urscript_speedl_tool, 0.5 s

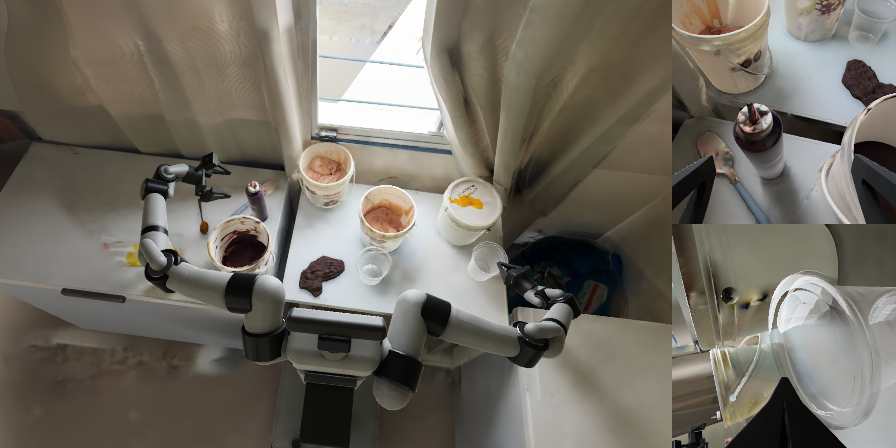R 574 1197 477, -40 41 82, 18 91 -36, 0. L -320 1054 685, 81 58 10, 13 0 -99, 85. Camera 1346, 2 89 46, 100 -2 0

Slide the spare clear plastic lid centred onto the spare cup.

speedl(in_tool([0.004, 0.000, 0.030, -0.13, 0.00, 0.01]), a=5) # right
rq_move(255) # right
speedl(in_tool([0.000, 0.000, 0.000, 0.00, 0.00, 0.00]), a=5) # left
rq_move(12) # left
